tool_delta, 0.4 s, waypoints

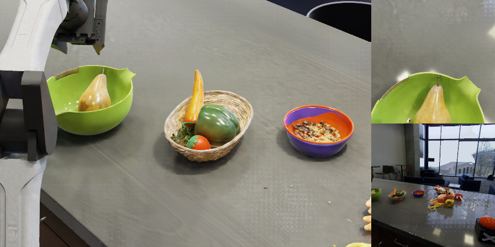R -199 586 1135, 6 66 75, 100 0 -8, 61. Camera 791, 0 55 83, 100 0 0

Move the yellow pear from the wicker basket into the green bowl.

R497501500500499500499
